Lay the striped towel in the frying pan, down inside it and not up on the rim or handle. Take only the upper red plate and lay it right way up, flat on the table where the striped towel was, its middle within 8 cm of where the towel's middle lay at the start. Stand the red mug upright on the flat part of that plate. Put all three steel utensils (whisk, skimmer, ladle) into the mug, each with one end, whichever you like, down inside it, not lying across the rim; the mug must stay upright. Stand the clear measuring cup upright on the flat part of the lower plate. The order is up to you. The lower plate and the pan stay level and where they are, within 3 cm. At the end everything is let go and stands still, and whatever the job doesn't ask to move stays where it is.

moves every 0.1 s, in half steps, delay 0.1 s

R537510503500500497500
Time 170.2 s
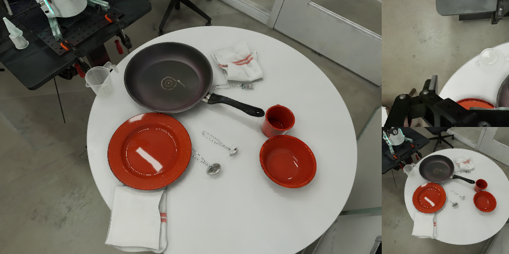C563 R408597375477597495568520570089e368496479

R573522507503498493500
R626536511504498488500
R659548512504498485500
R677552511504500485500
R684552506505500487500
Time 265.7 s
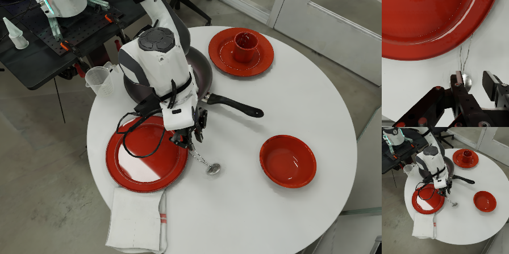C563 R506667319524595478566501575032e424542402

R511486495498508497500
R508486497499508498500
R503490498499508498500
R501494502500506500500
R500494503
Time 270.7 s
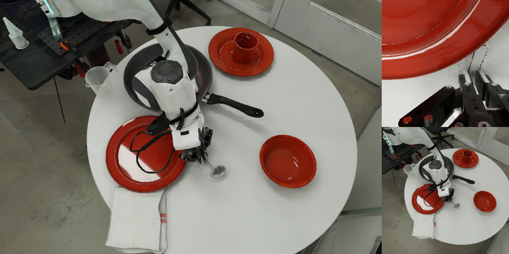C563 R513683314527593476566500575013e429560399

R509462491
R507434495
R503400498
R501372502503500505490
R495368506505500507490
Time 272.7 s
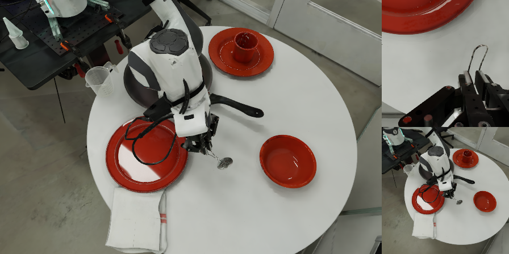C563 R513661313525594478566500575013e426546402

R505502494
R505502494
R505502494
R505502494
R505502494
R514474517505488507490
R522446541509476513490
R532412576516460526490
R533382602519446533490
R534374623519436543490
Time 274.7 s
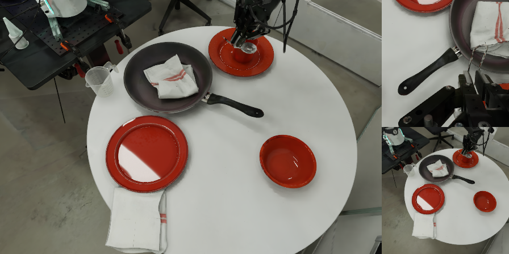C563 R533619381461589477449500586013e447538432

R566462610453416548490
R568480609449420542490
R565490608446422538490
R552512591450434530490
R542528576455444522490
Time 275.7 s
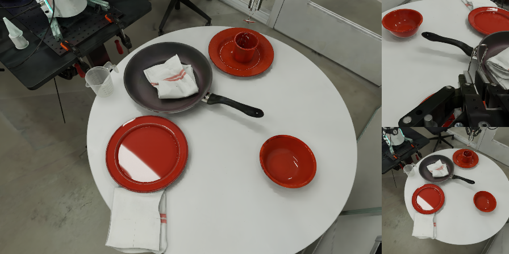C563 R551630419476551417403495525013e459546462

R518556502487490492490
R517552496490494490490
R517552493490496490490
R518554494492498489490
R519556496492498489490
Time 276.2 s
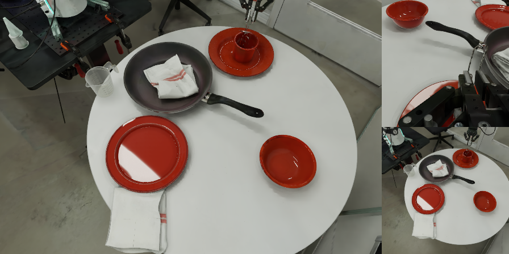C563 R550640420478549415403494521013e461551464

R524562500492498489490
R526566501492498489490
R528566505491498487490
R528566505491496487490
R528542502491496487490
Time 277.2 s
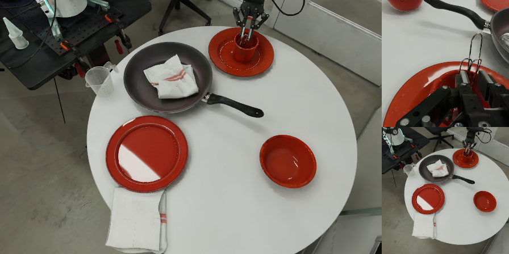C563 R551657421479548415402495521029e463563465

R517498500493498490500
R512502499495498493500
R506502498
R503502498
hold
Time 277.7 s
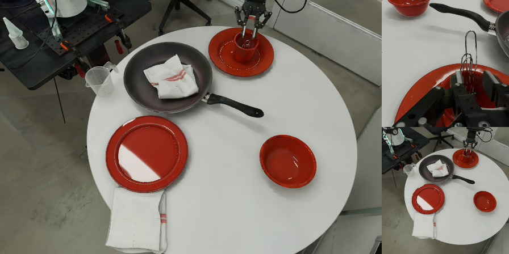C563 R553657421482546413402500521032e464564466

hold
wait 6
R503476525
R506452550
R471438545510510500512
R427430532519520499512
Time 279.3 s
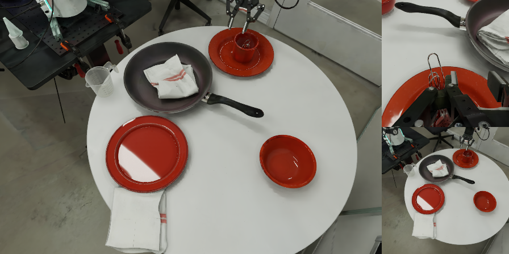C563 R535650417468564430409500542044e456542456

R290486446540540484500
R290484453538540481500
R292482457537542479500
R293482458536542474500
R298480457535542473500
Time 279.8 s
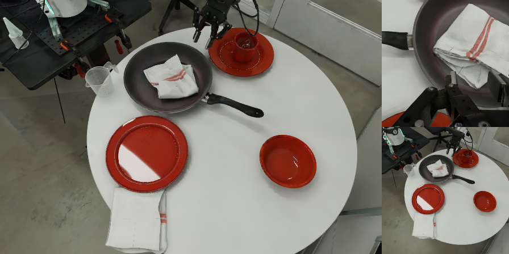C563 R504651402462583459423497564044e437520441

R301480458532542472500
R303480458532540472500
R308482458531538471500
R312482457530538469500
R315482457526536467500
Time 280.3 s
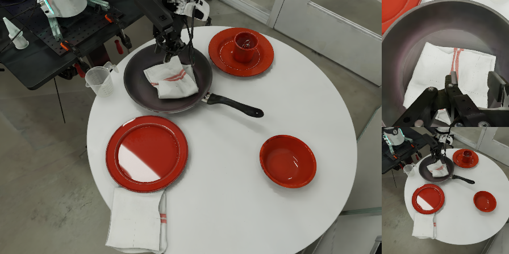C563 R471651388471595487445494583044e415506436

R321484458523536467500
R323484459518532467500
R329486460517532468500
R355486468513526474500
R381488477511520477500
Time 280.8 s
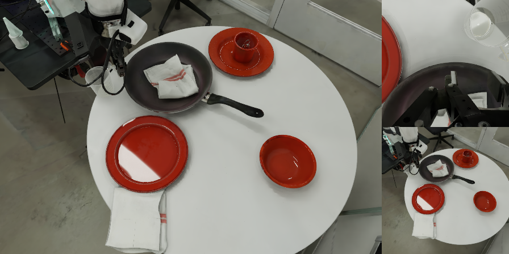C563 R440650375490599505466492594044e400501436

R428490495507510485500
R464490511503502490500
R488492521
R496492522
R496492522
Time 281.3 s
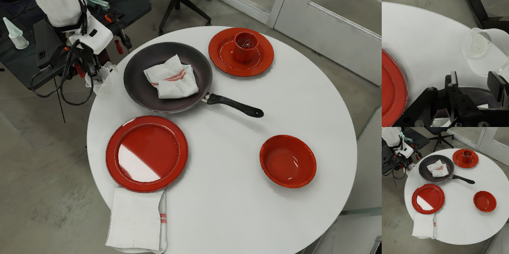C563 R431650372496600508471491595044e396499437

R496492522
R496492518
R496492512
R496496505
hold
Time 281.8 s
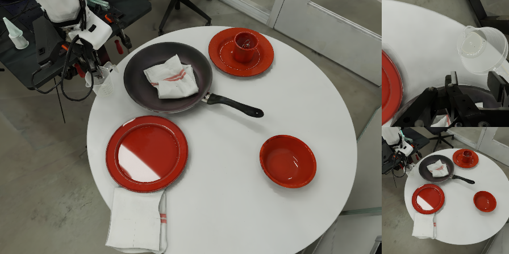C563 R431649375498600508469492595044e395499439

hold
R500502497
R500502497
R500502497
R500502497
R500502497
R500502497
R500502497
R502502499
R487528492501500502492
R472554485501500502492
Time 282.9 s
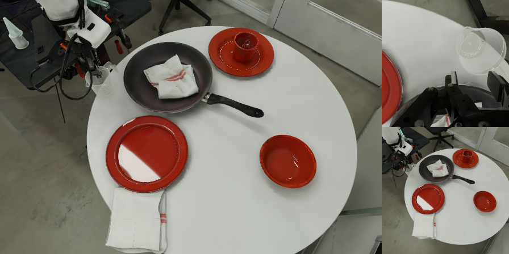C563 R430649375498600508469492595043e395499438

R471574484501500502493
R472586485
R481586491
R491582491
R495570489
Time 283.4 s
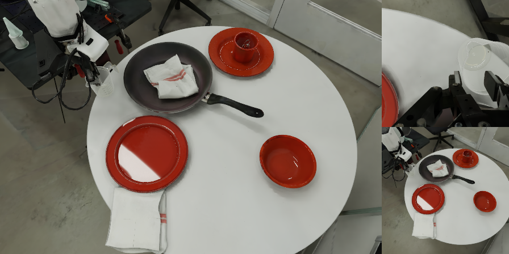C563 R427660374498600508470491595036e397503430

R496562488
R496542488
R496526488
R496512488498498501464
R496506488498498501464
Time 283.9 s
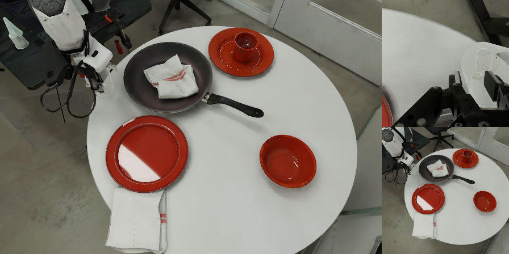C563 R427669374498600509470491595034e400507422

R497504492498498501466
R498502497500498503476
R500502500500500503486
R501502502500502500495
R500502503501502502495
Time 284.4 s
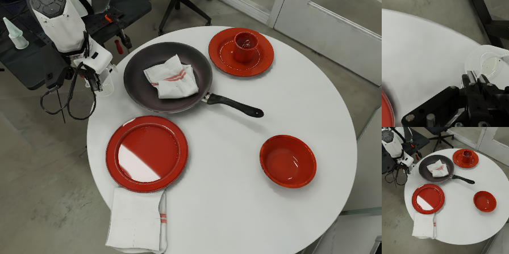C563 R426669373498600508468492594005e400508422

R500502503500502500495
hold
hold
hold
hold
R501490502
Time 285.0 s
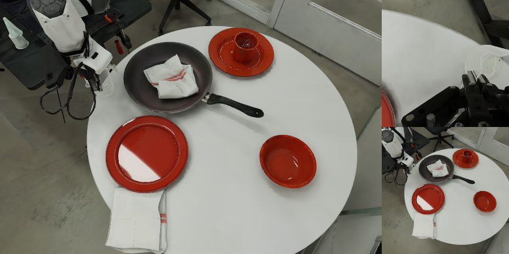C563 R426669373497600508469492595005e400508422

R501480502
R501456502
R500434503
R499416506
R498404511
R498420514
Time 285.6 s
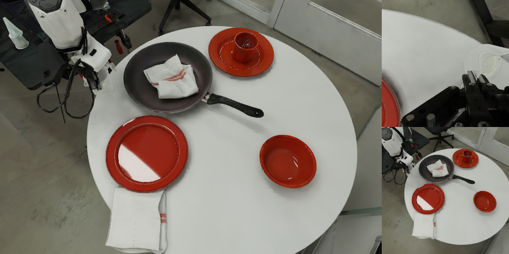C563 R426664371497600507469492595004e399506425

R497442520
R496462522
R497474524
R498480521
R500480520
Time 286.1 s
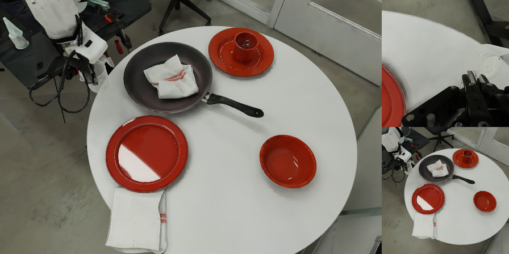C563 R426658371497600507469493595004e397502431

R500480514
R499482508
R498488504
R496496501
R496502498
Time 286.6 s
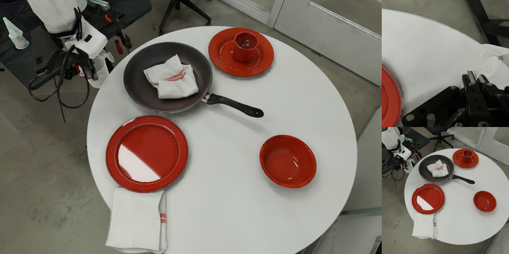C563 R427655373497600508470492595004e396501434

R498504497
R500506497
R500504497
R503504498
R503504498
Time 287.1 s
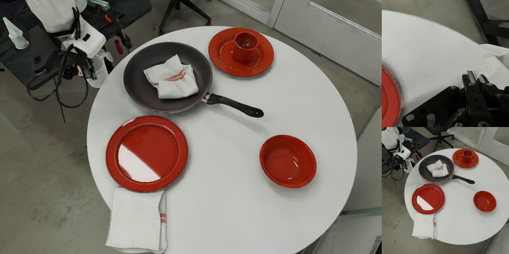C563 R426655373498600508469492595004e396501434

R503504498
R500504497
R500504497
R520496469501502502496
R540486442500504500496
R566482406500508500496
R582486385501512502496
R593496372501514502496
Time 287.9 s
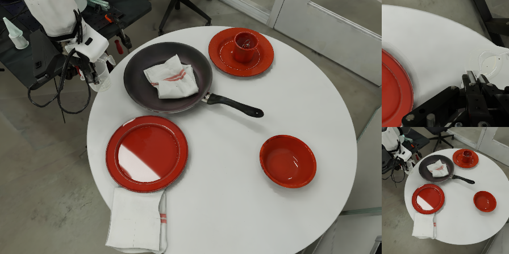C563 R432652363499600507470493595004e397503430

R598508369502516503496
R600516368502516503496
R599518366502516503496
R599518363501516504496
R598518362502516506496
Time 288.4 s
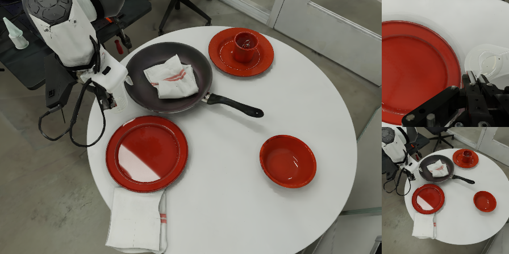C563 R449651341500600508476492597004e404513417

R598516362502516506496
R597516360500514507496
R588524369499514506496
R579532377497512507496
R557552408499510508496
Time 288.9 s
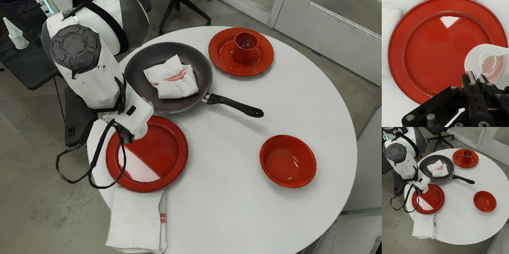C563 R465651319502600510482491598004e411528404

R538568436499508508496
R523574459497506510496
R512572472497506510496
R508554480494506509496
R506538481494504509496
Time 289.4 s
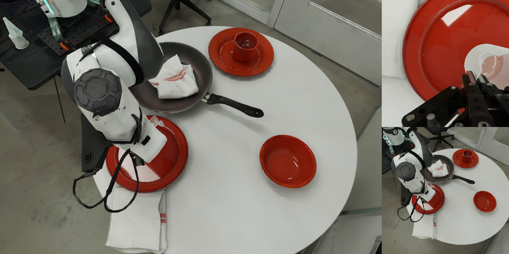C563 R469663313502599512484488598004e415541398

R506526481493504507496
R506522481491504509496
R504516482491504509496
R504512482491504509496
R503508483490504507528
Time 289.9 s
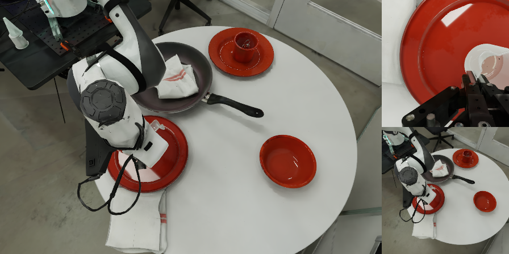C563 R469666313502599513484488598004e416544396

R503506483490504507528
R503506483490504507526
R503506483490504507517
R504506488492504506508
R504506492495502503500
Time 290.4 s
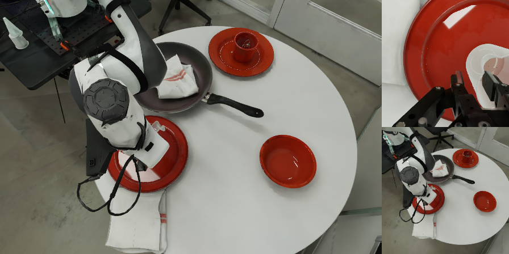C563 R469667312500600510486490598032e416545397

R501506494
R499504496
R498502497
hold
hold
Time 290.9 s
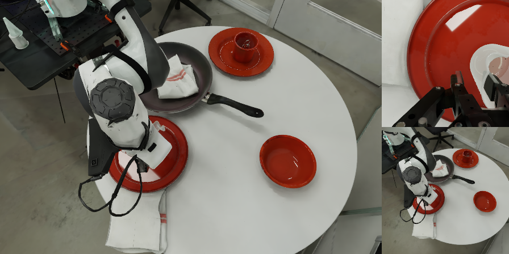C563 R469667311498600508486492599032e417545397

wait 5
R500486510
R499474516
R497444517
R497414517
R494382516
R490360520
R474350546507500503540
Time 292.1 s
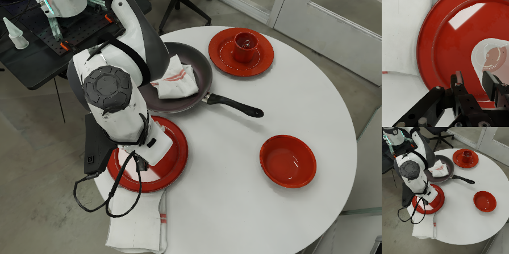C563 R471657309500600506486494599032e416540399

R459348573507500503540
R450374592507500503540
R445396603507500503540
R455434589508502501537
R464464570508502501528
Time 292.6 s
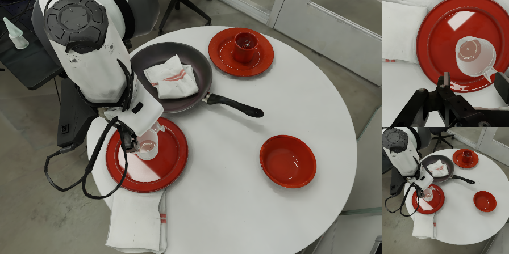C563 R466633315499600505485495599070e412525407

R476486552508502501519
R482496540507502500510
R489498533507502500500
R491494529
R493490525
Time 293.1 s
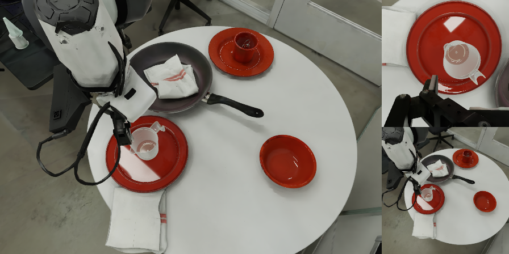C563 R464632320498600507486492599089e410520411

R496488518
R498490511
R499496506
hold
R502504499
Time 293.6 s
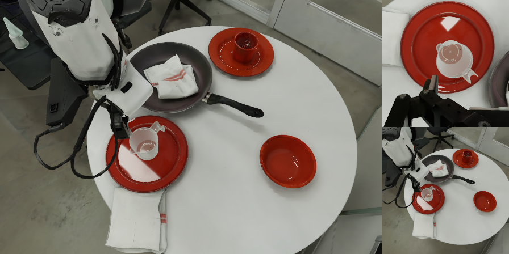C563 R463630322499600509487491599089e409518412

R500504497
R502504496
R502502496
R502502496
R502502496
R502502496
R502502496
R502502496
R502502496
R502502496
R502502496
R502502496
R502502496
R502500496
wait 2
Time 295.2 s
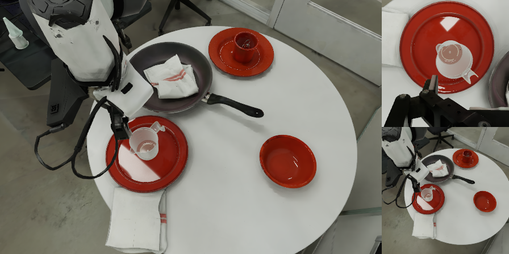C563 R463631322499600509487491599089e409518412

hold
hold
hold
hold
hold
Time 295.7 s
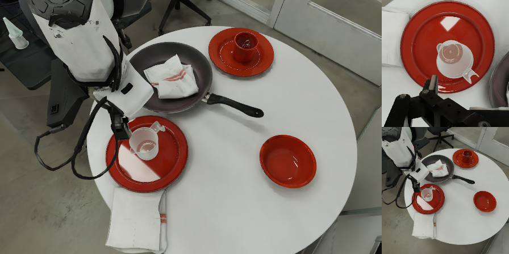C563 R463631322499600509487491599089e409519412

done
